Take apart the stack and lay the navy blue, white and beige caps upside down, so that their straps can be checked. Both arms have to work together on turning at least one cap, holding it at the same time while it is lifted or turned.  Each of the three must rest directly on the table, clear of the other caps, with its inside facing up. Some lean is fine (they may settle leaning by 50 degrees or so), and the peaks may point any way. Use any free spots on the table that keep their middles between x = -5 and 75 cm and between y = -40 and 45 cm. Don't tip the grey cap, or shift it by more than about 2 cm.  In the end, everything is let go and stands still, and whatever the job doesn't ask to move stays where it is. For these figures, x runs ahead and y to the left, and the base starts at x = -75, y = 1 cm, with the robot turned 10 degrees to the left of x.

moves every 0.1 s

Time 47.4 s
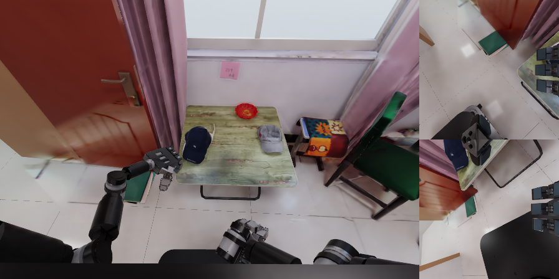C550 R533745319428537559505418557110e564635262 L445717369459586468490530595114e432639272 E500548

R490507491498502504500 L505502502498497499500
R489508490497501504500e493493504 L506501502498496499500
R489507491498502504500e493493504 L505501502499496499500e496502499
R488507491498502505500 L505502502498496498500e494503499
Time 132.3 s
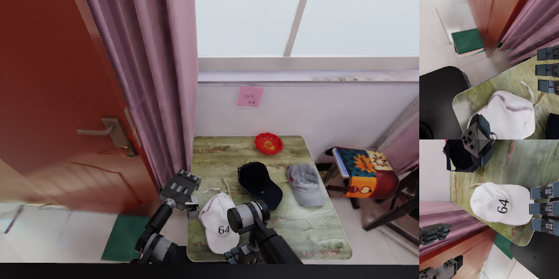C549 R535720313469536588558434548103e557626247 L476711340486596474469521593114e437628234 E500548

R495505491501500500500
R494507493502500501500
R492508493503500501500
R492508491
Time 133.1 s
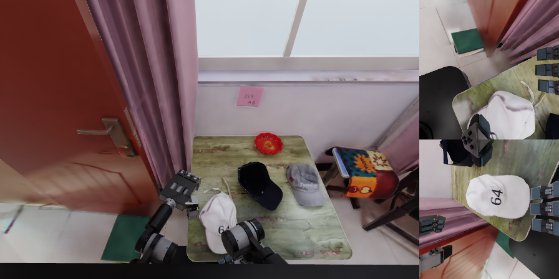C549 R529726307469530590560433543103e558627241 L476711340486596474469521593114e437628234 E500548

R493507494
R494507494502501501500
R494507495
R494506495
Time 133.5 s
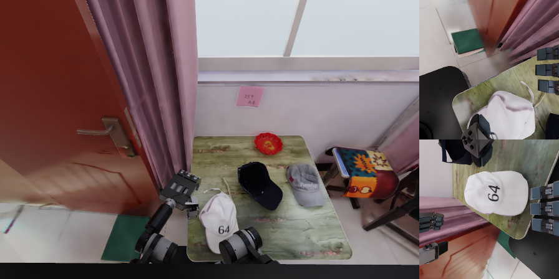C549 R526729304469528591561432541103e559627239 L476711340486596474469521593114e437628234 E500548

R494505496501500500500
R495504497502500501500
R496504497
R497504497
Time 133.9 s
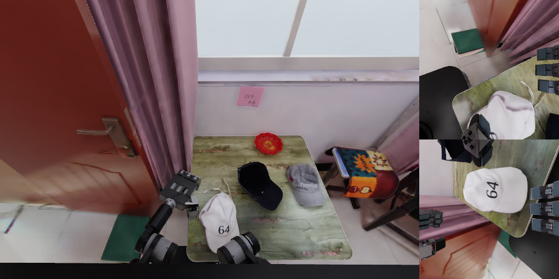C549 R524731302469526592562432540103e559627239 L476711340486596474469521593114e437628234 E500548

R497504497501500500500
R497504498
R497503498
R497502498501500500500
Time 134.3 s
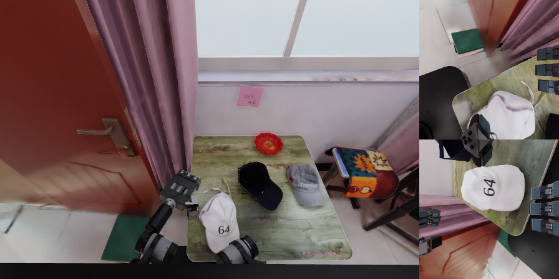C549 R523732301469525592562432540103e559627239 L476711340486596474469521593114e437628234 E500548

R498502499
R498502499
R498502499
R498502499501500501500
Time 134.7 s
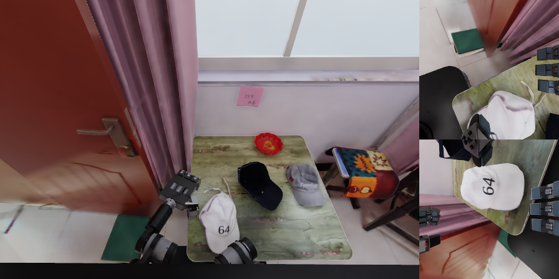C549 R521733301469524592562432539103e559627239 L476711340486596474469521593114e437628234 E500548

R499502499
R499502499
R498502499
R498502499
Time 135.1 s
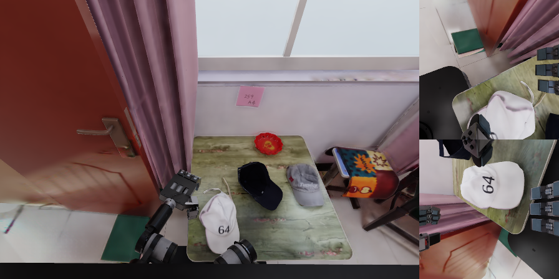C549 R521734300469524592563432538103e559627238 L476711340486596474469521593114e437628234 E500548

R499502498
R499502499501500500500
R498502499
R498502499
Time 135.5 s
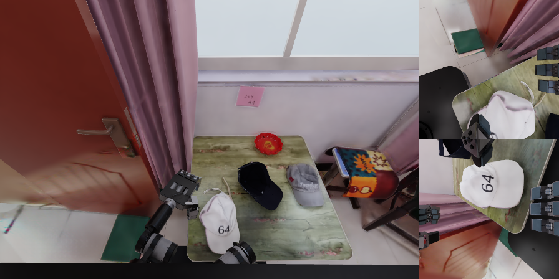C549 R520735299469523592563432538103e559627238 L476711340486596474469521593114e437628234 E500548

hold
hold
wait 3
R500505502502499500500 L503504504498503501500
R500510504503498500500 L505508508496506502500
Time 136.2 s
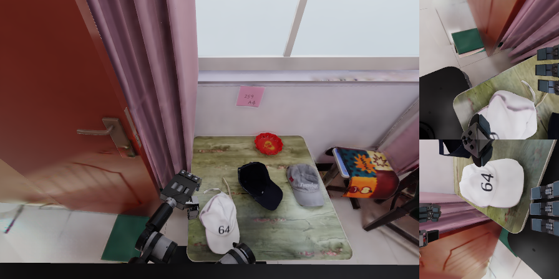C549 R519736299468521592563431537103e559627239 L477712341485595472472523593114e434630236 E500548

R500512505503498500500 L504509510496506503500
R500511505503498499500 L504508511496506503500
R501510505 L504507509496506502500
R500510505502498500500 L503507510497506502500
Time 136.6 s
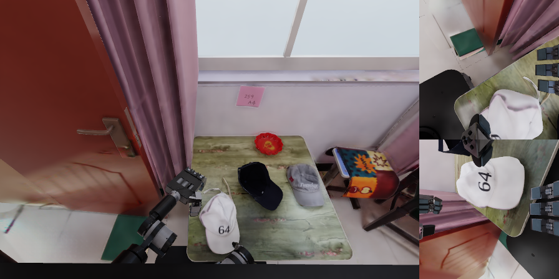C549 R519741301466518592561430537104e560629243 L479716344479592468480528594114e426637246 E500548

R500511506503498500500 L504509510497506502500
R500511505503498499500 L504509511496507502500
R500511505503498499500 L504508511496507502500
R500510505503498500500 L504507510497506502500
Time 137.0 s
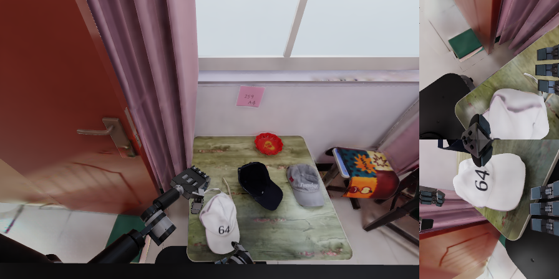C549 R519745303464515592560428535104e561630247 L481719348474590466487532594114e417641258 E500548

R500505506 L504508510497505502500
R500501506 L504508510497506502500
R499500505e495497507 L504508510496506502500e483497542
R499500505e494496507 L505509511496506502500e486493543
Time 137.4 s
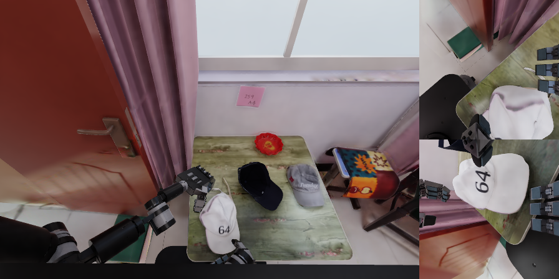C549 R520747306463513592559427534104e561630250 L484723351468587462495539592114e411640274 E500548

R500500506 L502509513498507503500
R499500504 L502504508499504501500
R500500502 L502506503
R500500501 L503512500499501501500
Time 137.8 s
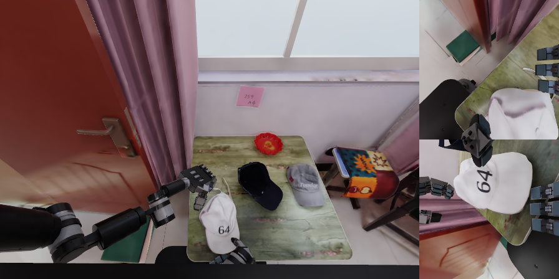C549 R519746307463513592559427534104e560629251 L485727354464585462499541591114e412637284 E500548

R499500502 L504513499e513494508
R499500502 L504512500499502500500
R499500502 L503513500500503501500
L503513500499501501500
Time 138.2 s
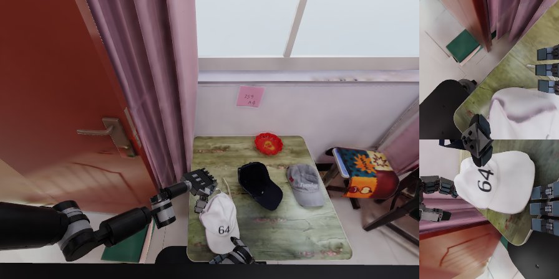C549 R519746308462513592559427535104e559629252 L486733353462584461501542591114e418634285 E500548

R500500501 L505511499
R500500501 L505508499499501499500
R500496502 L503503499
R500492502
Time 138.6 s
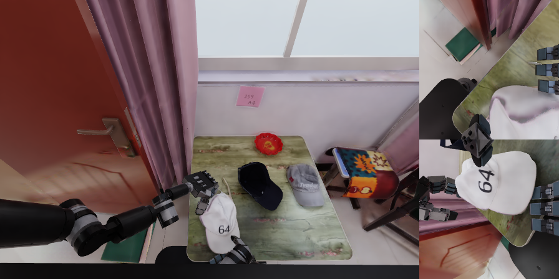C549 R519745309463513592559427534104e559629251 L487736353462584461502543590114e424632287 E500548

R500492502
R500493501
R500494501
R499495501
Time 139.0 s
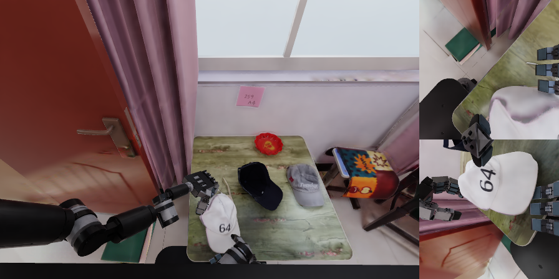C549 R519742310463513592559427534104e559629249 L487736353462584461502543590114e424632287 E500548

R499495501500501499500
R499495501
R499496501
R500497501
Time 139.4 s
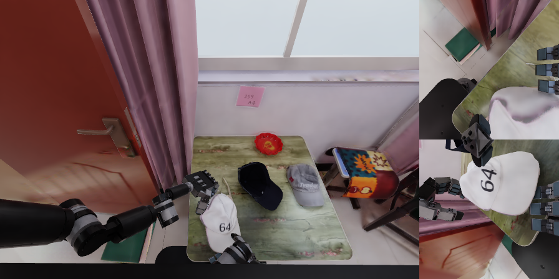C549 R519740310464514592559426534104e558628248 L487736353462584461502543590114e424632287 E500548

R500497501
R499497501
R499497501
R500497501
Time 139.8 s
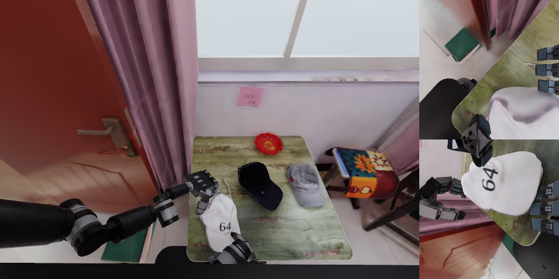C549 R519739311464513592559426534104e558628247 L487736353462584461502543590114e424632287 E500548

R500498501
R499498501
R500498501
R500498501
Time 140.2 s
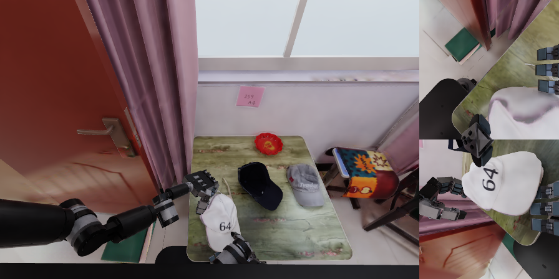C549 R519738311464514592558426534104e558628247 L487736353462584461502543590114e424632287 E500548

R499498501
R499498501
R500498501
R500498500
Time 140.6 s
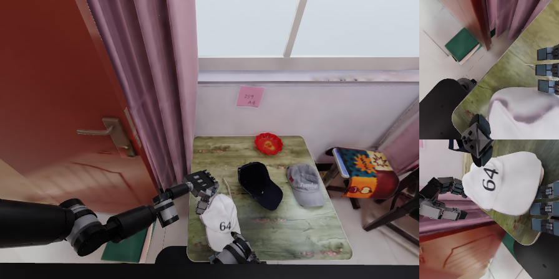C549 R519737311464514592558426534104e558628246 L487736353462584461502543590114e424632288 E500548

R500498501
R499498501e503503500
R499498501e504504500
hold
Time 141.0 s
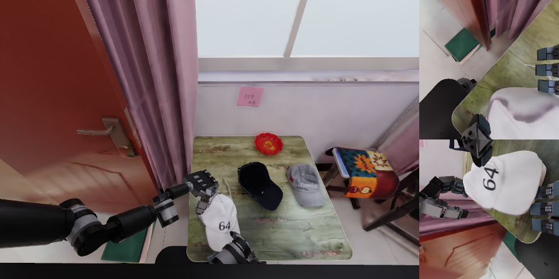C549 R518736311464514592559427534104e558628246 L487736353462584461502543590114e424632288 E500548

hold
hold
hold
R499493505
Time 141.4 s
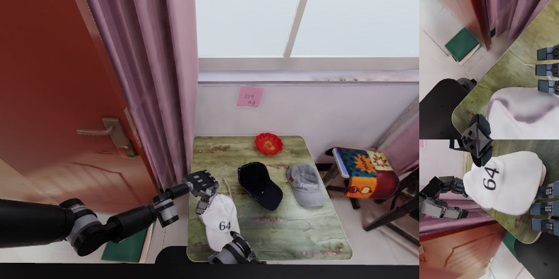C549 R518736311463514592559427534104e559628246 L487736353463584461502543590114e424632288 E500548

R498486509500501499500
R500491508501501499500
R499497506502500500500
R499499505502501501500
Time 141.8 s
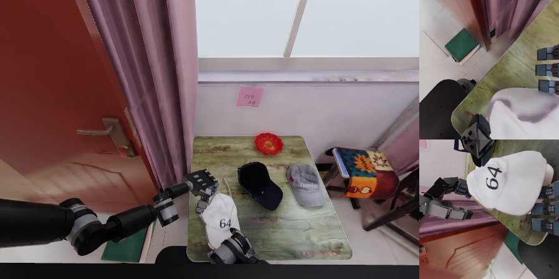C549 R517733314464513593559426533104e558627246 L487735354462584461502543590114e424631288 E500548

R499499504
R499499502501500500495
R500500503501500500495
R500500503
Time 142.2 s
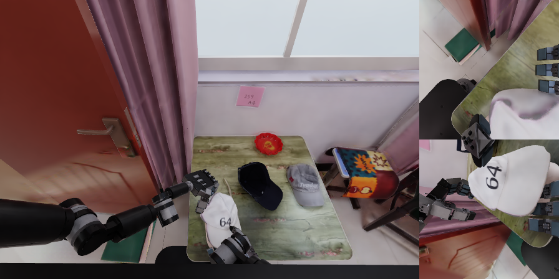C549 R517732316465511593559426531098e558628246 L487735354463584461502543590114e424631288 E500548

R500500503501500500500
R500500503
R500499502501500501500
R500499502
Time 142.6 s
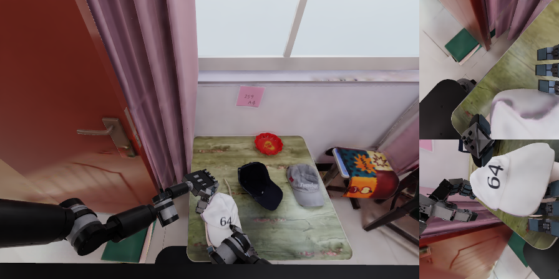C549 R517732317465510593560426530098e558628247 L487735354462584461502543590114e424631288 E500548

R500500502
R500500503501500500500
R500500503
R499500503501500500500
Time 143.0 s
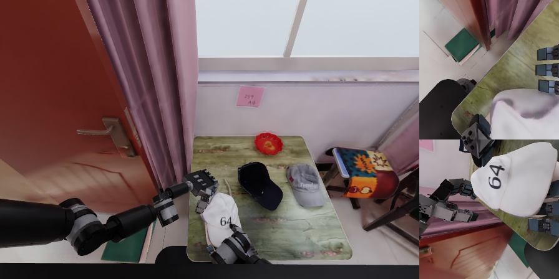C549 R517732318465508593560426529098e558628247 L487735354462584461502543590114e424631288 E500548

R499500503
R500500502501500501500
hold
hold
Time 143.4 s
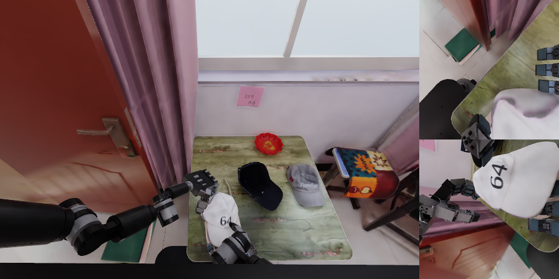C549 R517732319465507593560426528098e558628247 L487735354462584461502543590114e424631288 E500548

hold
hold
R500505497503501500479
R500510494506501500479 L499500501
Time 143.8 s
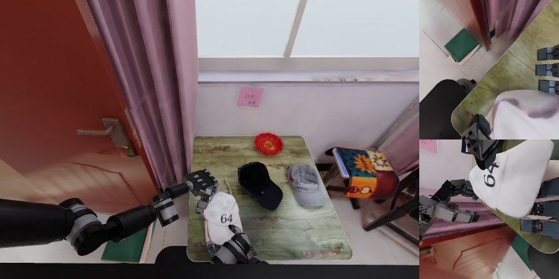C549 R517732319466505594561425526073e559628247 L487735354462584461502542590114e424631288 E500548

R500511494506501501500
R501511497503500501480 L498500502
R499511501501499500481 L497500502
R498509503500500500483 L497500503
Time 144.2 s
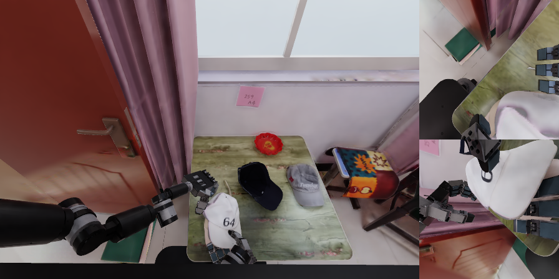C549 R517738317467500594561424522045e560630248 L486736353462584461502543590114e423632288 E500548

R497505507500500500480 L497500503
R497503508500500500489 L497500503
R497501507500500500486 L496500502
R498499506501500500495 L497500503
